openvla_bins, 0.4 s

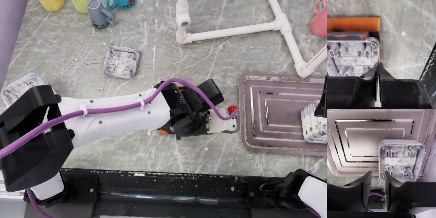R 418 6 611, 5 -2 100, 100 6 -4, 30. L 71 61 684, 38 30 88, 2 94 -33, 2. Camera 706, -2 -34 -94

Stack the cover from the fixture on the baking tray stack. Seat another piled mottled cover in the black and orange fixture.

128 129 129 127 128 128 90 128 128 127 128 128 128 0
